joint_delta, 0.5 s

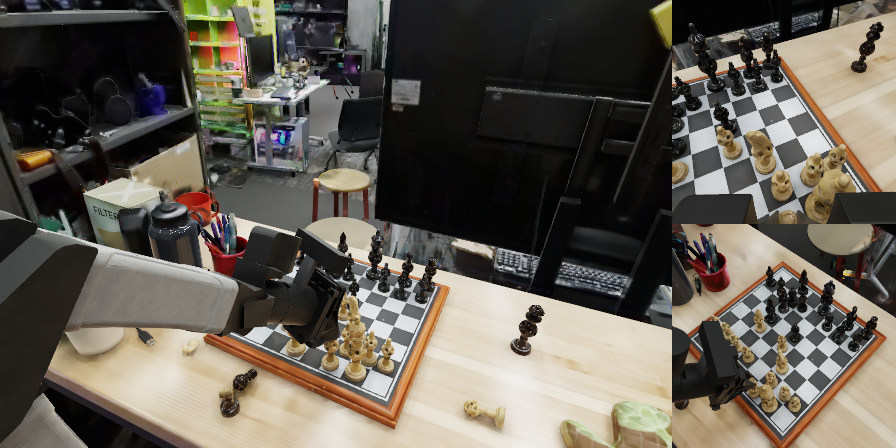R joints -3 81 40 6 20 13, 369 -70 97, 75 -38 -54, -45 -89 0, 13. Camera -73 -256 566, 81 33 -49, 39 -92 3

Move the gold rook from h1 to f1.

R496513493531507500494
